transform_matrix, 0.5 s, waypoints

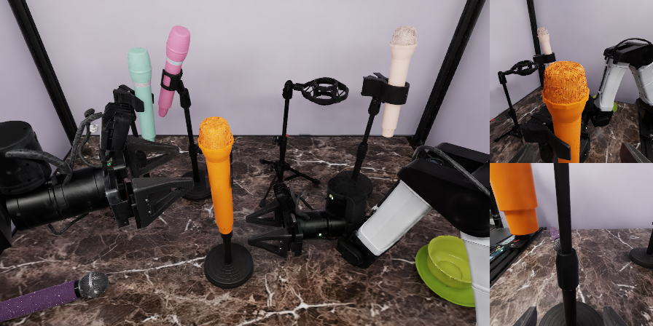R 254 -25 119, -8 100 -3, 100 8 -4, 55. L 170 82 355, 40 -92 -2, -92 -40 -3, 70. Camera -171 -21 648, 77 2 -64, 2 -100 -1
right matrix: 0.035 0.996 -0.078 0.254 0.035 0.076 0.996 -0.025 0.999 -0.038 -0.032 0.119; gripper: 0.055
left matrix: -0.016 -0.915 0.402 0.170 -0.030 -0.402 -0.915 0.082 0.999 -0.027 -0.021 0.355; gripper: 0.070

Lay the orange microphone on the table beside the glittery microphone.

right matrix: 0.016 0.995 -0.096 0.252 0.034 0.095 0.995 0.023 0.999 -0.019 -0.033 0.123; gripper: 0.056
left matrix: -0.026 -0.899 0.438 0.201 -0.005 -0.438 -0.899 0.036 1.000 -0.026 0.006 0.349
